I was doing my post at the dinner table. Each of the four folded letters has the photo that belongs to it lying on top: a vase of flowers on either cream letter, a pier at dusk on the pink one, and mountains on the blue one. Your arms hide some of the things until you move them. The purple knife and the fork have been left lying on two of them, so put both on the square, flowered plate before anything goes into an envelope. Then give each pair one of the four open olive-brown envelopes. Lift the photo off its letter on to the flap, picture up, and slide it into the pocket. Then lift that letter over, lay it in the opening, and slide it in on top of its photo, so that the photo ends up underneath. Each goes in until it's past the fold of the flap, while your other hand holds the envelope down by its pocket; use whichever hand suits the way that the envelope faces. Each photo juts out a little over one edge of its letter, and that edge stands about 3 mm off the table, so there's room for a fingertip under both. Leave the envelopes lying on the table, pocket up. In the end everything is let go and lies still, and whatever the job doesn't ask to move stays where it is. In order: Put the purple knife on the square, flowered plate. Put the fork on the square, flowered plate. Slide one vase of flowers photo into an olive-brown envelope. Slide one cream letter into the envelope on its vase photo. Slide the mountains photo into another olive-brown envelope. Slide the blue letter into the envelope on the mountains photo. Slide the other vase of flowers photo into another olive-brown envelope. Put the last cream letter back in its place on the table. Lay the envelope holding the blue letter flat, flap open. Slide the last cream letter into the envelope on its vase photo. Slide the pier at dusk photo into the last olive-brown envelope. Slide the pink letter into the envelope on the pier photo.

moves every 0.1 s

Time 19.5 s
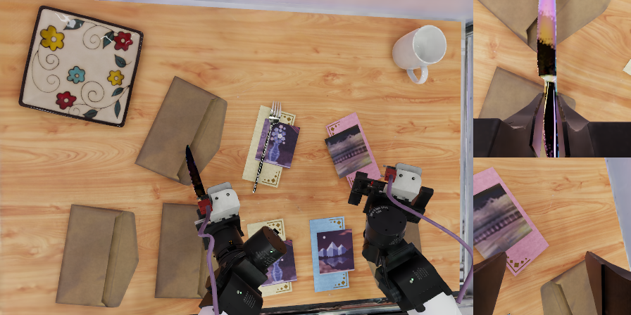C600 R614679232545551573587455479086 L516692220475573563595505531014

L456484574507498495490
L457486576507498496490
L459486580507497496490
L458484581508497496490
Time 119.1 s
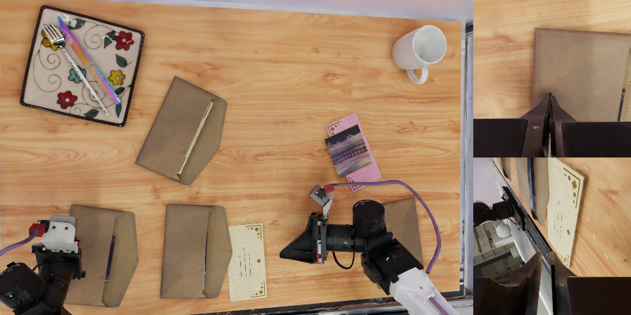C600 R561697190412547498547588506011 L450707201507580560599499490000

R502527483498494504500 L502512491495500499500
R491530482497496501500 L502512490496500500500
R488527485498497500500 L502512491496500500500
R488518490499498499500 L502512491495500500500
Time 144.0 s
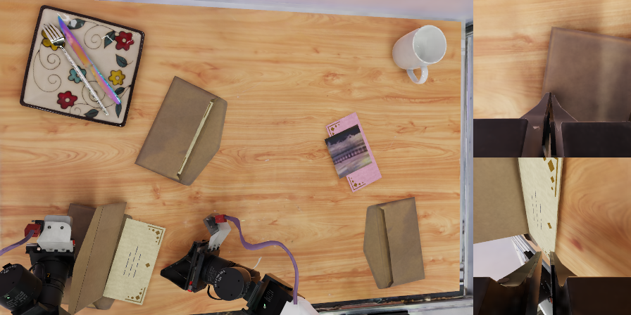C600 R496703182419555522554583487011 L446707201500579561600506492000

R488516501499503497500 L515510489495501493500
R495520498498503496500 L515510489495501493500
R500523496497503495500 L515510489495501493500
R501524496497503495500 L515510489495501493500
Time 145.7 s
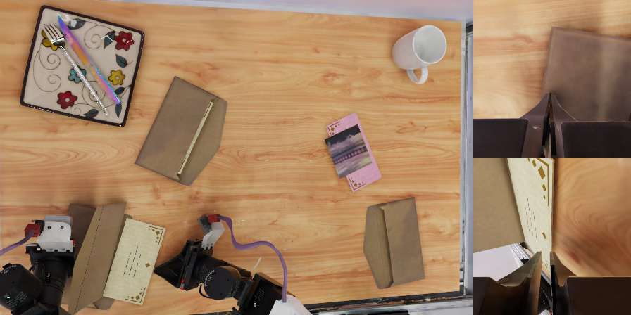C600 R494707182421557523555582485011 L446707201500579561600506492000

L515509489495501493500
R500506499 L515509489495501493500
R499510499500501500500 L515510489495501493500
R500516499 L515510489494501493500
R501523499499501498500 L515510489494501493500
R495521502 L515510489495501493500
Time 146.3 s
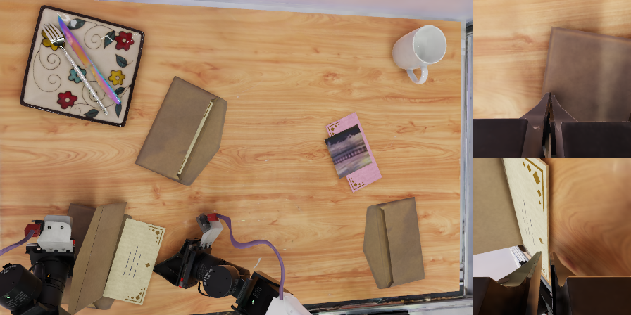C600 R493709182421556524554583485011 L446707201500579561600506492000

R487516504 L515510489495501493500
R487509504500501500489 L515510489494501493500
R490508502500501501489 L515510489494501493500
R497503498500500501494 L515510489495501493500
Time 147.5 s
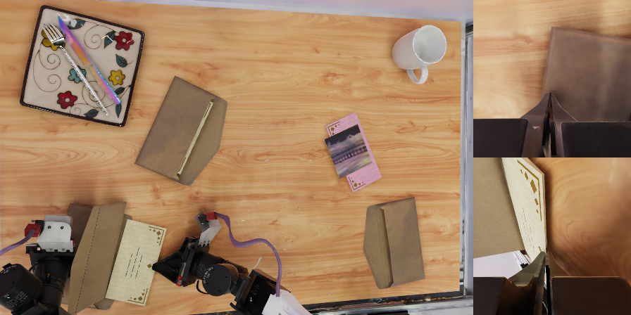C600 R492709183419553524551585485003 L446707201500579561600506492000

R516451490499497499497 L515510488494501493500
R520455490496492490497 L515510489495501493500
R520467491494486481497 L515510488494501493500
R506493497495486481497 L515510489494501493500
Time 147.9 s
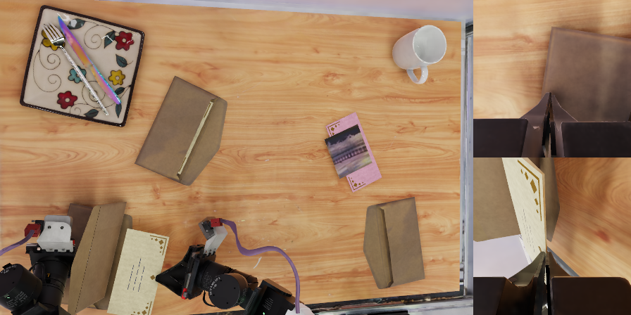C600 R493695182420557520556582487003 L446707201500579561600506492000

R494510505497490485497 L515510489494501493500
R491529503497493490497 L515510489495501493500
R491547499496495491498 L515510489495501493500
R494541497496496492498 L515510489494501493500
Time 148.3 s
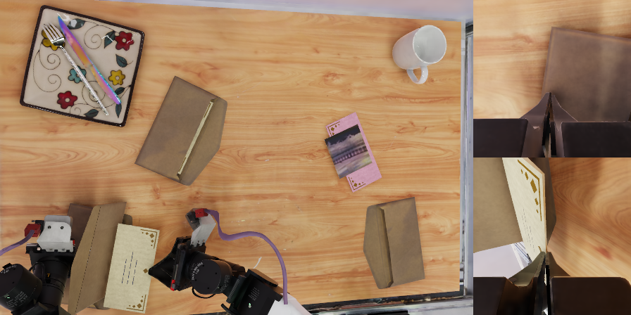C600 R490702184425564515563577488003 L446707201500579561600506492000

R492521497498497496498 L515510489494501493500
R491501498500497499498 L515510489494501493500
R492492500501497501498 L515510489495501493500
R495494499 L515510489495501493500
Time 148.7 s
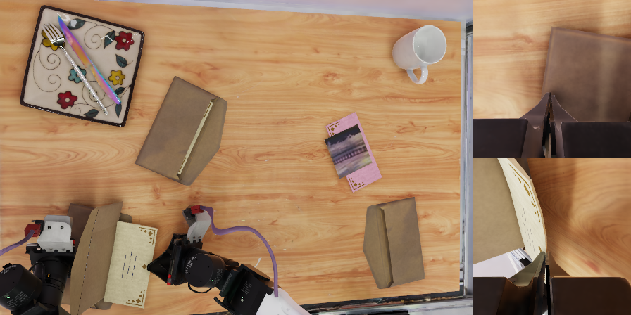C600 R489705184426566514564575488003 L446707201500579561600506492000

R497498498 L515510489495501493500
R498499497 L515510489494501493500
R498499497 L515510489494501493500
R498499497 L515510488494501493500
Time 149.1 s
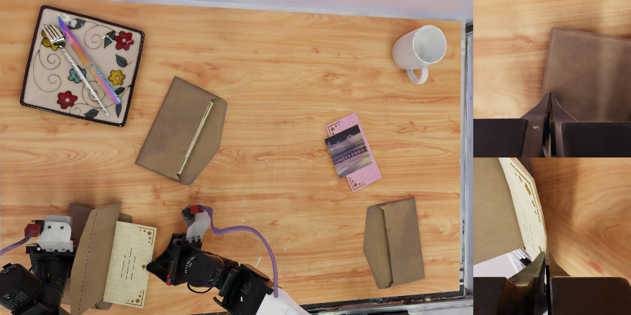C600 R489705184426566514565575488003 L446707201500579561600506492000

R499500497 L515510489495501493500
R500501497 L515510489495501493500
R500501497 L515510489494501493500
R499501497 L515510489494501493500
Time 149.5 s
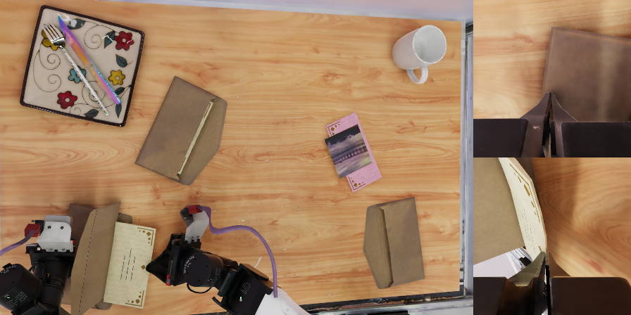C600 R489705184426566513565575489003 L446707201500579561600506492000

R500500498 L515510489495501493500
L515510488495501493500
L515510488494501493500
L515510489494501493500
L515510489495501493500
R494500501499502501498 L515510489495501493500
R488501503497504501498 L515510489494501493500
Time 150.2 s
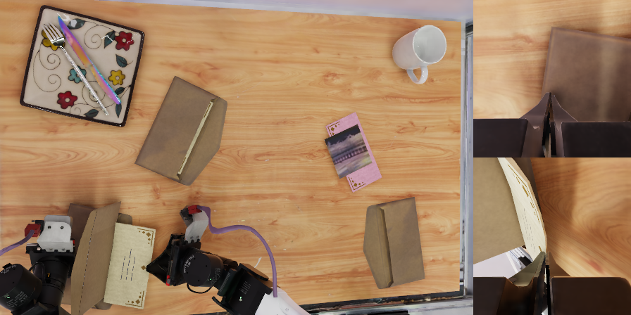C600 R488705184426566512565575489003 L446707201500579561600506492000

R477502506498504505498 L515510489494501493500
R468501508500504509498 L515510489495501493500
R463499512502504512498 L515510488495501493500
R461498515504505513498 L516510488494501493500
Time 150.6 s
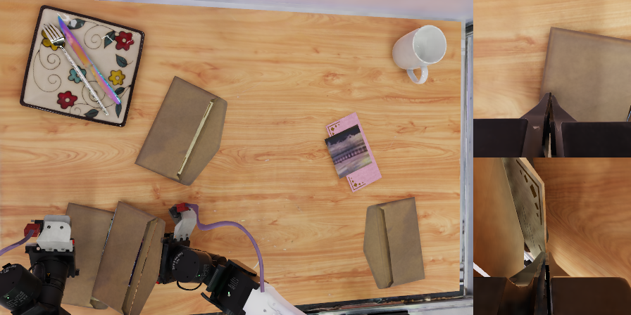C600 R482707184424564510563577488003 L445707202499579561599507492000

R461500513503505513498 L517511487494501492500
R460505511503505513498 L517511487494501492500
R462503509502505511498 L518511486493502491500
R464503507501505508498 L520512485493502491500
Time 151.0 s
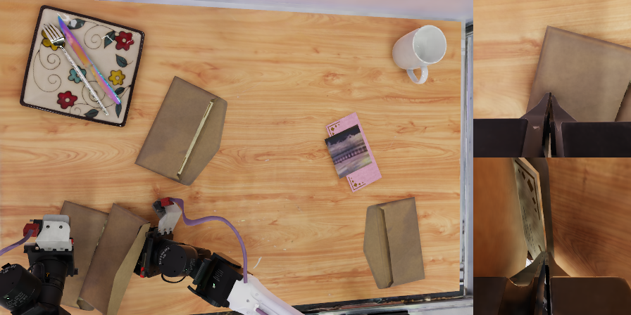C600 R472709187418557512556582491002 L445706202498578562599509493000

R474501505500505505498 L520512485493502490500
R481502502499505503498 L521513484492502490500
R488502498499504502498 L521513484492502490500
R491501498499504502499 L521513484492501490500
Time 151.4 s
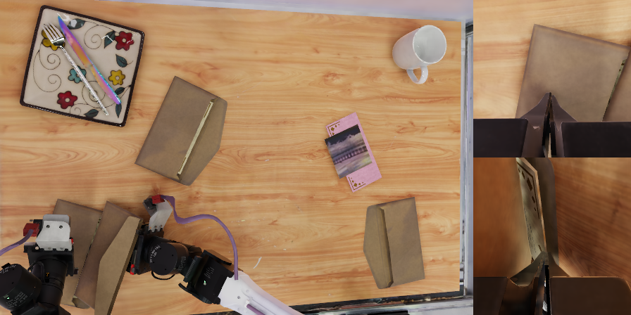C600 R468710189417554513554584491002 L444706203498578562599509493000

R494500499499504501499 L521513484492501490500
R495500499499504501498 L521513484492501490500
R495500499499504501498 L521513484492501490500
R495500499499504501498 L520513484492501490500
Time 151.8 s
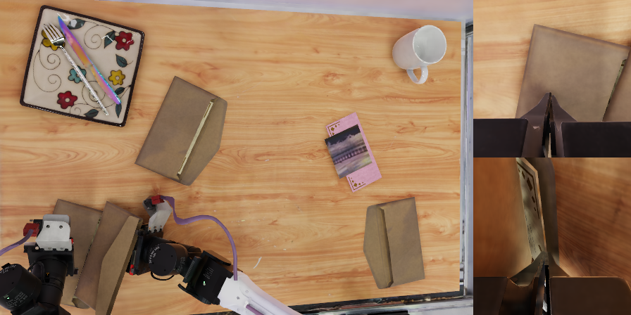C600 R468710188417554513554584490002 L444706203498578562599509493000

R495500499499503501498 L520513484492501490500
R496500499499503501498 L521513483492501490500
R496500499 L521513484492501490500
R497500499 L521513484492501490500
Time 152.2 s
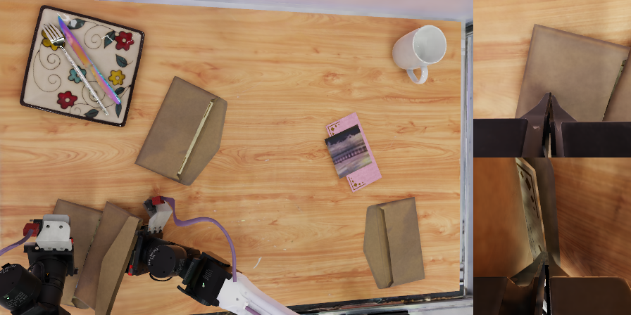C600 R467710188418555515553584489002 L444706203498578562599509493000

R497500499 L521513484492501490500
R497500499 L520513484492501490500
R497500499 L521513484492501490500
R498500499 L521513484492502490500
R498500499 L521513484492501490500
R498500499 L521513484492502490500
R498500499 L521513484492501490500
R498500499 L521513484492501490500
R498500499 L521513484492501490500
R496500500500501501498 L521513484492501490500
R495500501500503500498 L521513484492501490500
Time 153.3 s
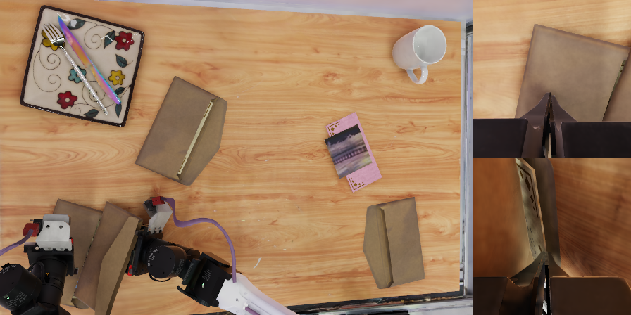C600 R467710189418555516553584488002 L444706203498578562599509493000

R495499501 L521513484492501490500
R496500500 L521513484492501490500
R498500500 L521513483492502490500
R498500499 L521513483492502490500
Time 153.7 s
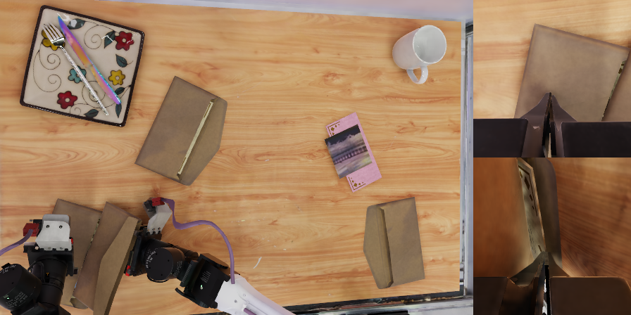C600 R466710189418555518553584487002 L444706203497578562599509493000

R498500499 L521513483492502490500
R498500499 L521513483492502490500
L521513483492502490500
L521513483492502490500
L521513483492502490500
L521513483492502490500
L521513483492502490500
L521513483492502490500
L521513483492502490500
R497500500 L521513483492502490500
R495500500500501500498 L521513483492502490500
R495500500 L521513483492502490500
R497500500 L521513483492502489500
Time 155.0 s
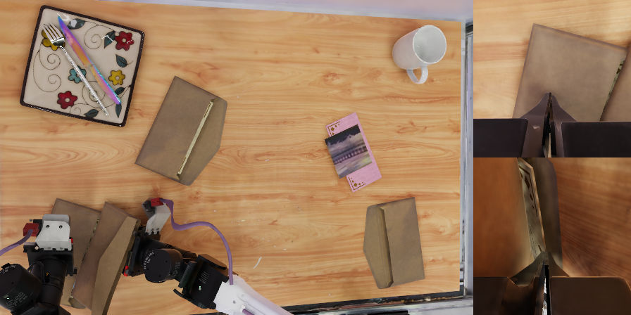C600 R465709189418555519553584486002 L444706203497578563599509493000

L522513483492502489500
L522513483492502489500
L522513483492502489500
L522513483492502489500
L522513483492502489500
L522513483492502489500
L522513483492502489500
L522513483492502489500
L522513483492502489500
L522513483492502489500
L522513483492502489500
R499499501500503500499 L522513483492502489500
R499498501500507501499 L522513483492502489500
R500498500500509501499 L522513483492502489500
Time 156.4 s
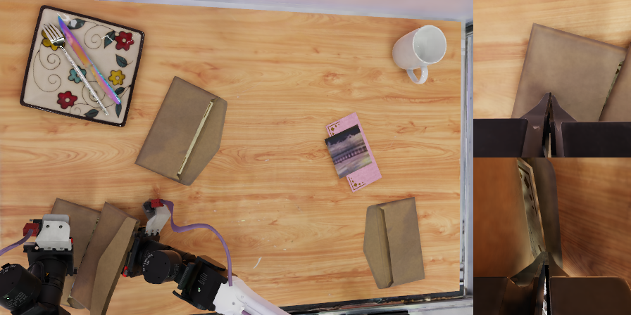C600 R465709189419555520553583485002 L444706203497578563599510493000

R501498500500511501499 L522513483492501489500
R504499498500510500499 L522513483492501489500
R506498496500509500499 L522513483492501489500
R507498497500507499499 L522514483492501489500
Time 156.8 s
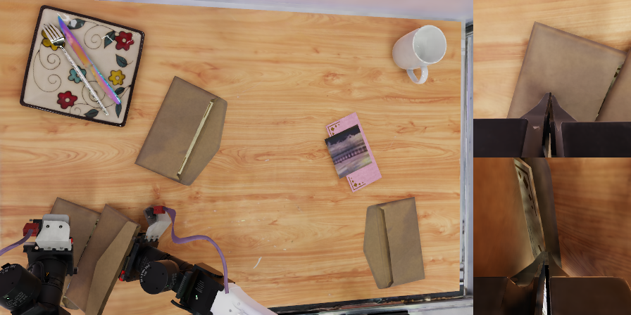C600 R463710188420553527550585481002 L444706203497578563599510493000

R508497499500505498499 L521513483492501489500
R509496500500502498499 L521513484492501489500
R509496500 L521512484492501489500
R509496500 L521513483492501489500
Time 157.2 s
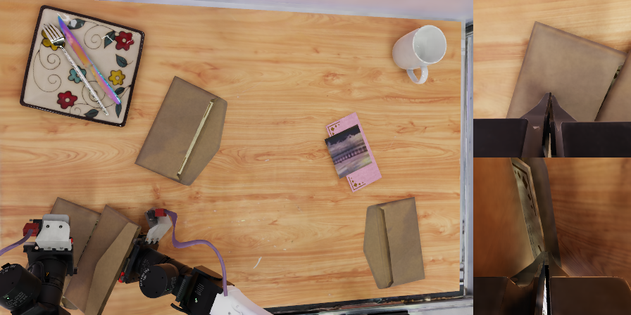C600 R463710187420553529549585480002 L444706203497578563599510493000

R509496500 L521513483492502489500
R509496500 L521513483492502489500
R508496501 L521513483492502489500
R506496504 L521513483492502489500
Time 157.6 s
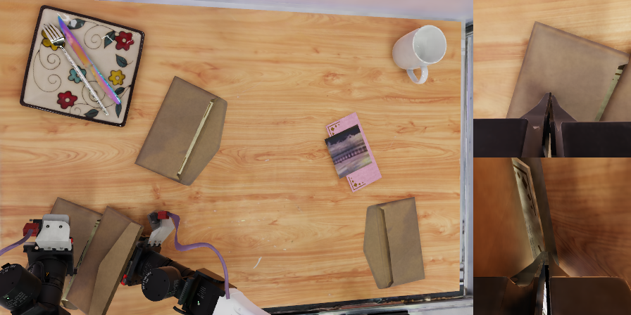C600 R465710186421554529550584479002 L444706203497578563599509493000

R504497505 L521513483492501489500
R502497505 L521513483492501489500
R501498505 L521513483492502489500
R500498503 L521513483492502489500
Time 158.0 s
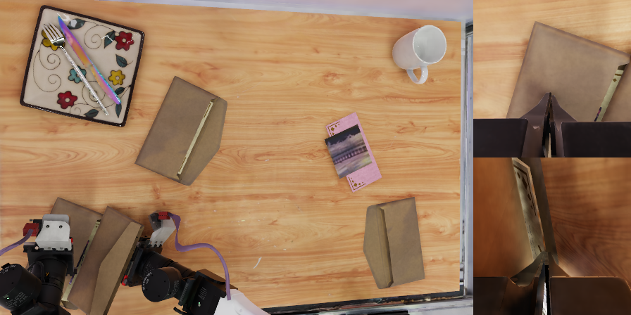C600 R465710186422555529551583479002 L444706203497578563599509493000

R500498503 L521513483492501489500
R500498503 L521513483492501490500
R500498503 L521513483492501489500
R500498503 L521513483492501489500
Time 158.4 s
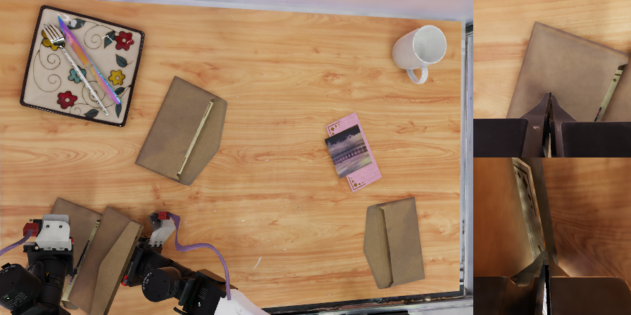C600 R465710186422555529551583480002 L444706203497578563599509493000

R500498503 L521512484492501490500
R500498503 L521513483492501489500
R499498503 L521513483492501489500
R499498502 L521513483492501489500
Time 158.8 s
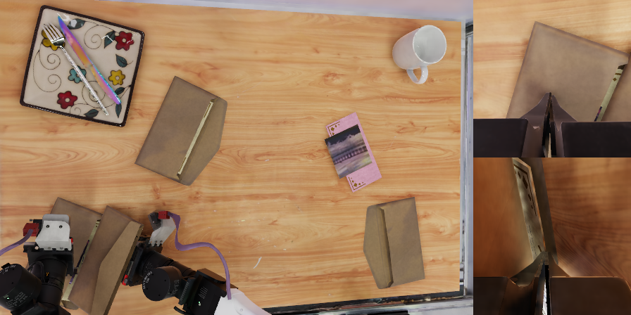C600 R466710186422555528551583480002 L444706203497578563599509493000

R499498502 L521513483492502489500
R499498501 L521513483492502490500
R499498501 L521513483492502489500
R499498501 L521513483492501489500
R499498501 L521513484492501490500
R499498501 L521513483492502489500
R501497500499501498499 L521513483492501489500
R502497500498501495499 L521513484492501490500
R502493500498501495499 L521513483492502489500
R501490500498501495499 L521513483492502490500
R504490498499501497499 L521513483492502490500
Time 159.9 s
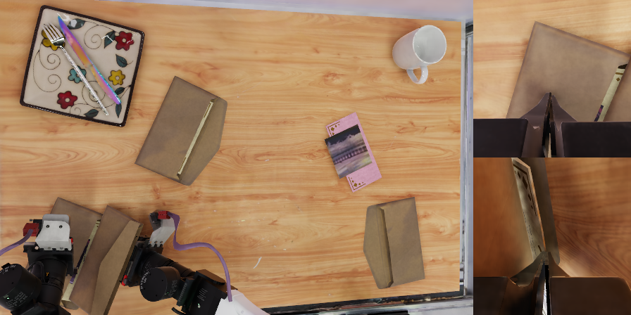C600 R466709186424559528555581478002 L444706203497578563599509493000

R506489497 L521513483492502489500
R509490496 L521512484492501490500
R512494495 L521512484492502490500
R514498494 L521513483492501489500
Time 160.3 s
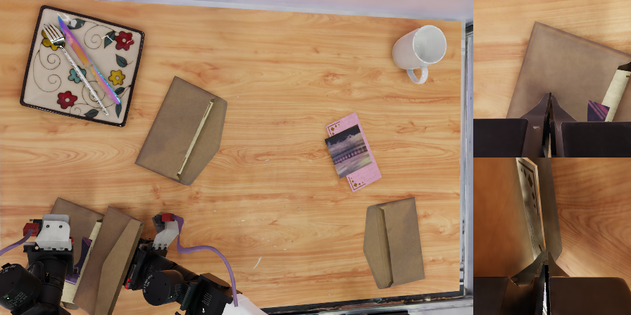C600 R469706185425561527557579478002 L444706203497578563599509493000

R513498494500501500499 L521513483492501489500
R508499496 L521513483492501489500
R503498498 L521513483492502489500
L521513483492502490500
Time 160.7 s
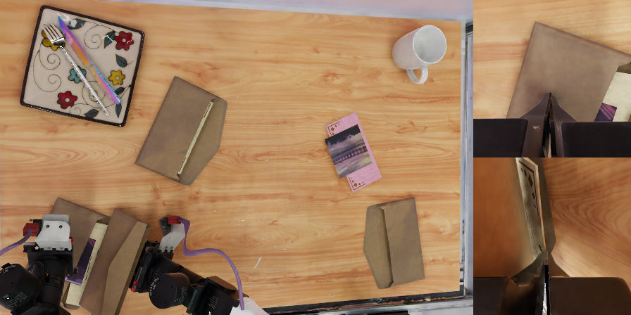C600 R472705184426562527558579477002 L444706203497578563599509493000

L521513483492502490500
L521513483492502489500
L521513483492501490500
L521513483492502490500
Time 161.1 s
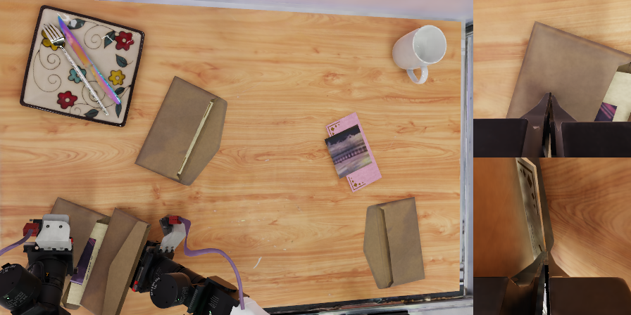C600 R472706184426562527557579477002 L444706203497578563599509493000

R499499499 L521513483492501489500
R498497499 L520512484492501490500
R498498499 L521512484492502490500
R498498498 L521513483492501490500
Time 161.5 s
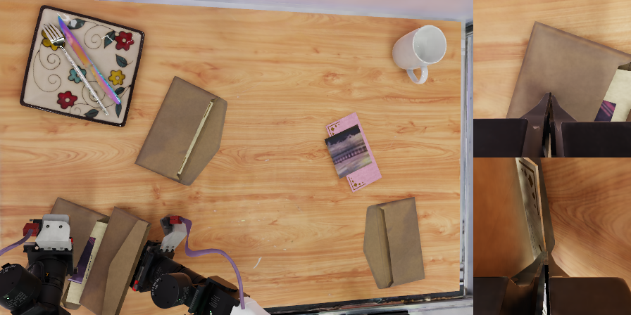C600 R472706184426560528556580478002 L444706203497578563599509493000

R499499498 L521513483492501490500
L521513483492501489500
L520512484492501490500
L520512484492501490500
L521513483492502490500
R504497498500498499499 L521513483492502490500
R507494496499497498499 L521513483492501490500
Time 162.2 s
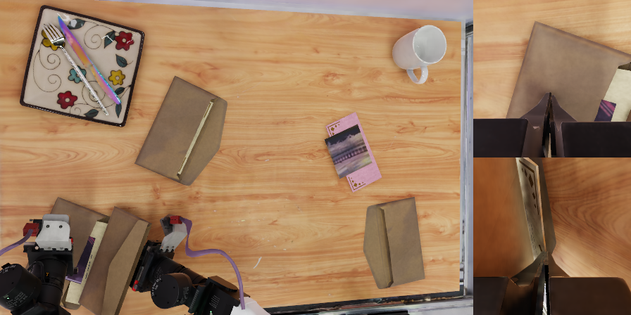C600 R472705184425560528556580477002 L444706203497578563599509493000

R512494494499496498499 L521512484492501490500
R514496492500495498499 L521512484492501490500
R517499492500494499499 L520512484492502490500
R517501493500494499499 L520513483492502490500
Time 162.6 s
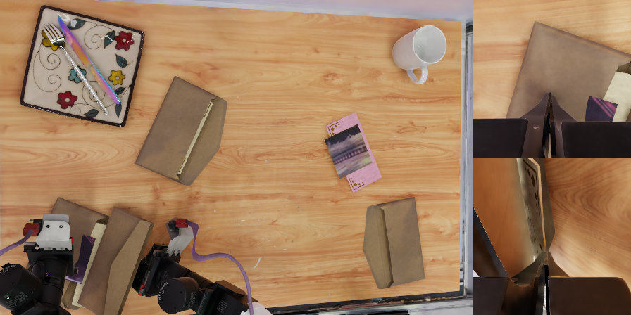C600 R476703182426561527557579478002 L444706203497578563599509493000

R518503494500494499499 L520513483492502490500
R517503496500494500499 L521513483492501490500
R518504496500494499499 L520513483492502490500
R518504497500495499499 L520513483492502490500
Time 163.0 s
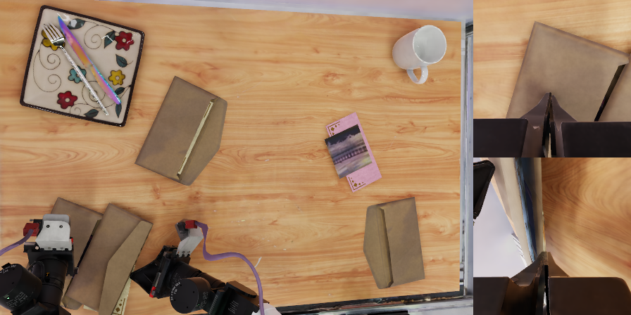C600 R481703181426562525558579478001 L444706203497578563599509493000

R513504497501495499499 L520512484492502490500
R508504498501496500499 L520513483492502490500
R503504499501496500499 L520513483492502490500
R502505499501496500499 L521513483492502490500
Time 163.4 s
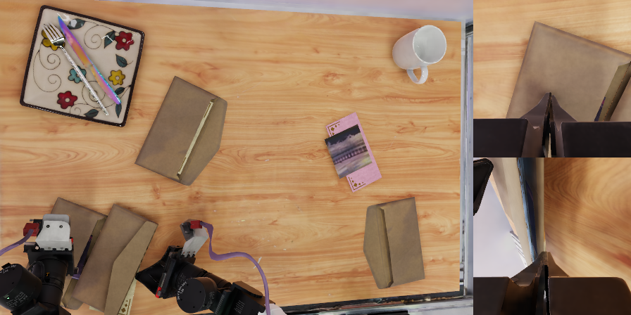C600 R483702181425562525558579479001 L444706203497578563599509493000

R502505499500496499499 L520513483492501490500
R502506499500497499499 L520513483492502490500
R502506499 L520513483492502490500
R502506499 L520513484492502490500
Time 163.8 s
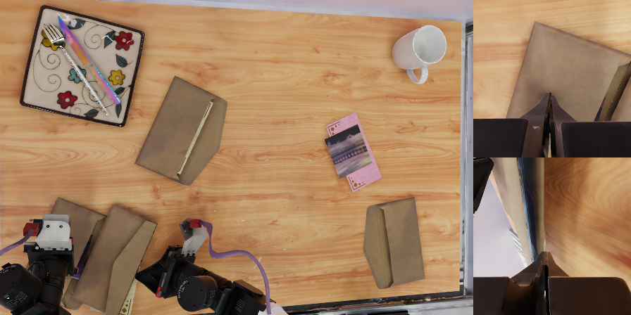C600 R483702181425561523558579481001 L444706203497578563599509493000

R501506499 L520513483492502490500
R501506499 L520513483492502490500
R501505500 L520513483492502490500
R501505500 L520513483492502490500
R501504500 L520513483492502490500
R501504500 L520513483492502490500
R500504500 L520513483492501490500
R500503500 L521513483492502490500
R500503500 L520513483492502490500
R500503500 L520513484492501490500
R500503500 L520513484492501490500
R500503500 L520513483492501490500
R500503500 L520513483492502490500
R500503500 L520513483492502490500
R500503500 L520512484492501490500
R500503500 L520513483492501490500
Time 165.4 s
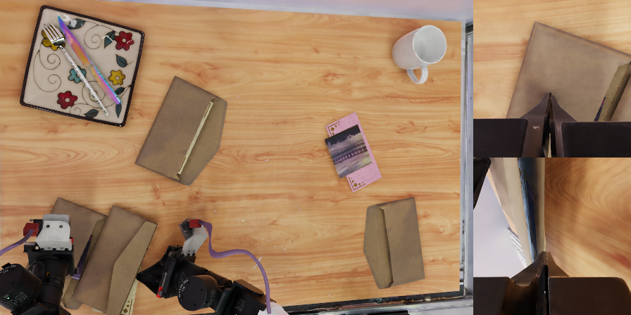C600 R484703180425562523559579481001 L444706203497578563599509493000

R500503500 L520513483492502490500
L520513483492502490500
L520512484492502490500
L520513483492501490500
L520513483492502490500
R503499500501499503499 L520513483492502490500
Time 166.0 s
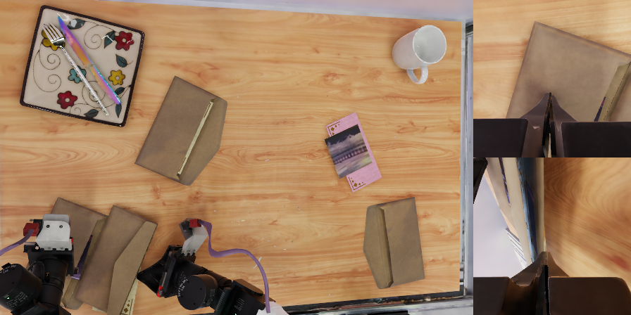C600 R484704180425562522559578481001 L444706203497578563599509493000

R507500500502498505499 L520513483492501490500
R514504499502498505499 L520513483492502490500
R517503499502497505499 L520513483492502490500
R522500499501497503499 L520512484492501490500
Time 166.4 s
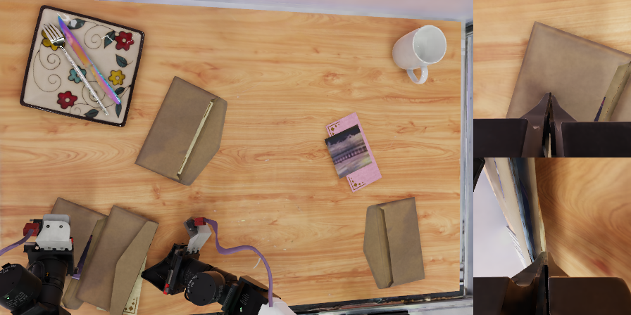C600 R487706180421557522555582482001 L444706203497578563599509493000

R527498499501496500499 L520513483492502490500
R530496499501496498499 L520513483492502490500
R530494500502496498499 L520513483492502490500
R529491499502496500499 L520513483492501490500
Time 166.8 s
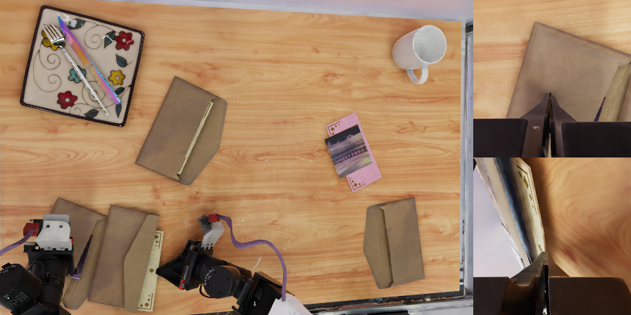C600 R495708181421558521555581482002 L444706203497578563599509493000

R528491499502495500499 L520513483492501490500
R528490499502495501499 L520513483492501490500
R526489499502495501499 L520512484492502490500
R527489499502495501499 L520513484492502490500
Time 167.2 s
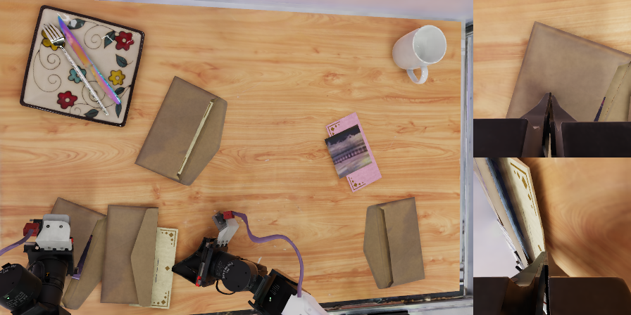C600 R503709182421559519556581482002 L444706203497578563599509493000

R526489499503494502499 L520513483492502490500
R526489499503495502499 L520513483492501490500
R526489500502496502499 L520513483492501490500
R518488499502496501499 L520513483492501490500
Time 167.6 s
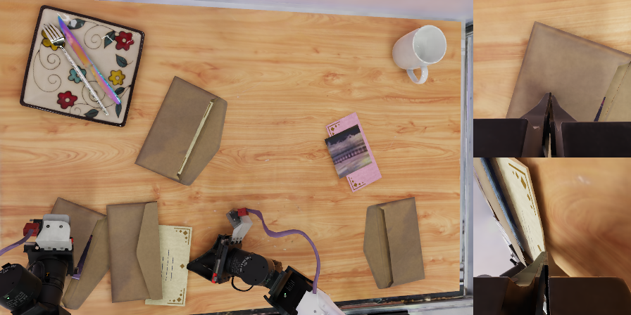C600 R511709183421559518557581483002 L444706203497578563599509493000

R509488498502496501499 L520513484492502490500
R502488497503496502499 L520513484492502490500
R501488495502497502499 L520512484492501490500
R501488496502497502499 L520513483492502490500
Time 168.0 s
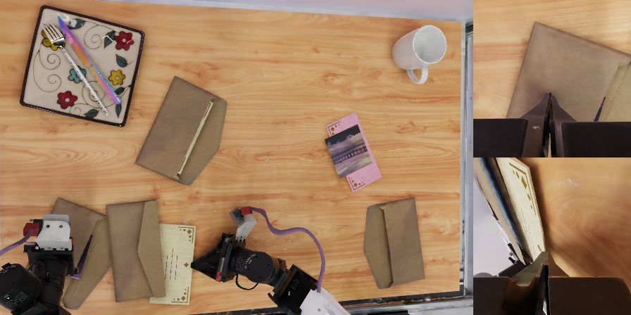C600 R513709183421559517557581484002 L444706203497578563599509493000

R500488496502497502499 L520513483492502490500
R500488497502497502499 L520513483492502490500
R500491498 L521513483492502490500
R501497498 L520513483492501490500
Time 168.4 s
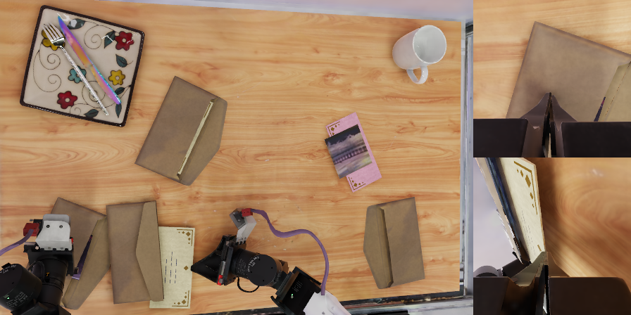C600 R512706182419556517555583487002 L444706203497578563599509493000

R501502498 L520513483492501490500
R502504499 L520513483492502490500
R501504499 L520513484492502490500
R501503500 L520513484492502490500
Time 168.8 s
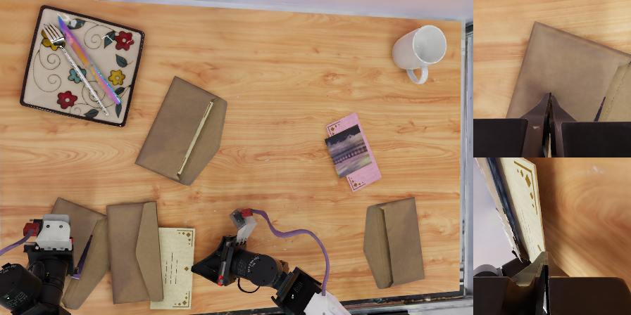C600 R513706182419557516555582487002 L444706203497578563599509493000

R501503500 L520513483492501490500
R500502500 L520513483492501490500
L520513483492501490500
L520512484492502490500
R501504500 L520513484492502490500
R503507500 L520513483492502490500
R514507500 L520513483492501490500
R524505500501499501499 L520513483492501490500
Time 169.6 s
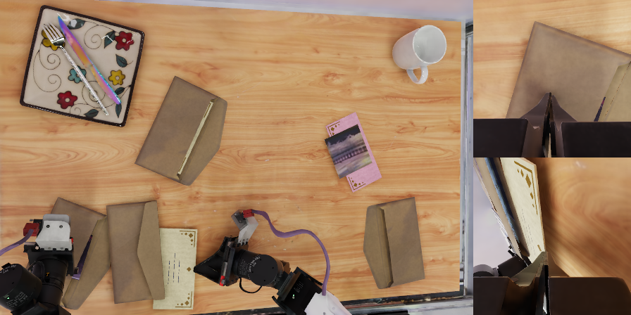C600 R515709181421559515557581486002 L444706203497578563599509493000

R531501502 L520513483492502490500
R531492505503499503499 L520513484492502490500
R530490505503499503499 L520513484492502490500
R529490504503498503499 L520513483492501490500
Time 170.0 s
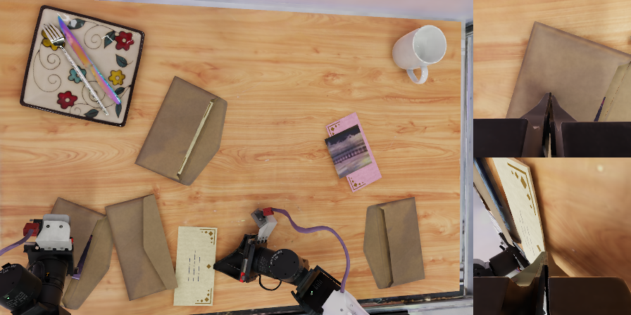C600 R527710182421560515558580484001 L444706203498578563599509493000

R530491502503498504499 L520512483492501490500
R530492502503498504499 L520512483492502490500
R530492503503498503499 L520513483492502490500
R529491505503499503499 L520513483492502490500
